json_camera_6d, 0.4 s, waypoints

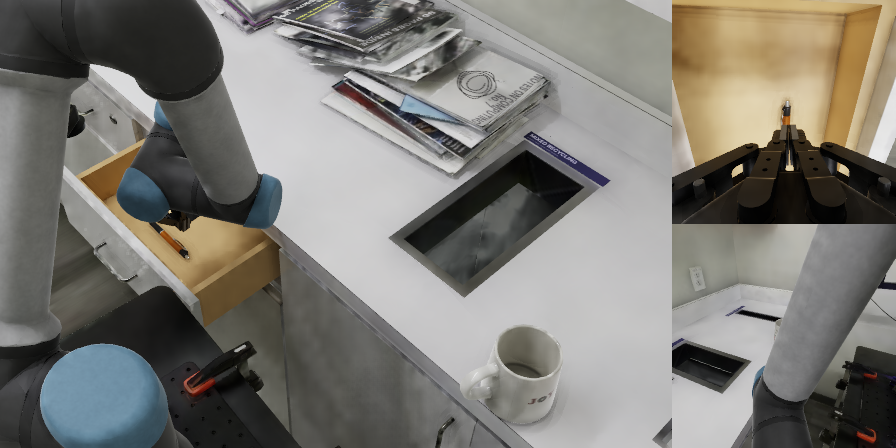R -265 -5 1434, -14 55 82, -69 54 -49, 1. Camera 1020, 0 -67 -74
{"arm": {"position": [-0.265, -0.005, 1.434], "rotation": [0.712, 0.634, -0.302, -0.687, 0.540, -0.486], "gripper": 0.001}}

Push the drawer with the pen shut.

{"arm": {"position": [-0.267, 0.006, 1.374], "rotation": [0.940, 0.305, -0.152, -0.329, 0.691, -0.644], "gripper": 0.000}}
